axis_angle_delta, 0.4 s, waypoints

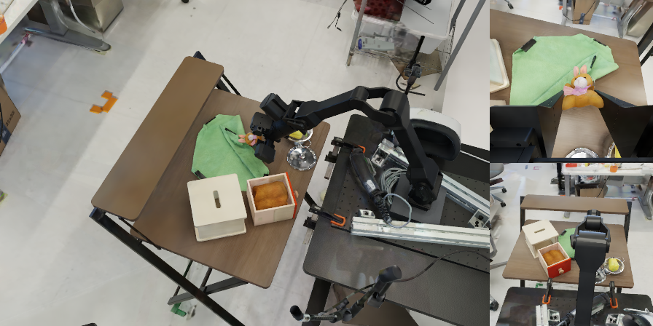R 521 -13 81, 60 2 -80, 17 -98 11, 43. Camera 214 801 1297, 21 -50 -84, -92 -39 0

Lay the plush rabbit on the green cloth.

position: 7.2 5.3 -2.0; rotation: 0.33 0.34 0.88 13.6; gripper: 3.0
